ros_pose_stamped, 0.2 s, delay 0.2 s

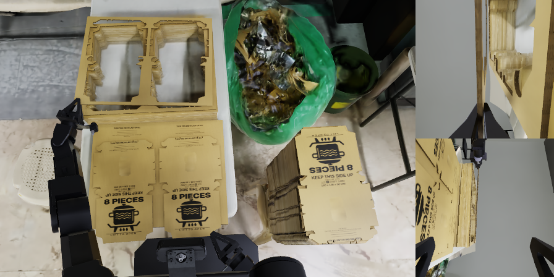R 147 -73 171, 75 66 0, 1 0 100, 100. L 648 403 136, 97 -24 -3, -3 2 -100, 4. Camera 80 -48 1324, 32 -2 -95, -4 -100 0
right_pose: {position: {x: 0.1469, y: -0.0726, z: 0.1711}, orientation: {x: 0.293, y: 0.645, z: 0.645, w: 0.287}}
right_gripper: {position: 0.1000}
left_pose: {position: {x: 0.6482, y: 0.4027, z: 0.1359}, orientation: {x: -0.441, y: 0.568, z: -0.545, w: 0.431}}
left_gripper: {position: 0.0044}

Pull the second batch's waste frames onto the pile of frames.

right_pose: {position: {x: 0.1476, y: -0.0747, z: 0.1722}, orientation: {x: 0.292, y: 0.645, z: 0.645, w: 0.289}}
right_gripper: {position: 0.0996}
left_pose: {position: {x: 0.6480, y: 0.4025, z: 0.1360}, orientation: {x: -0.441, y: 0.569, z: -0.544, w: 0.431}}
left_gripper: {position: 0.0000}
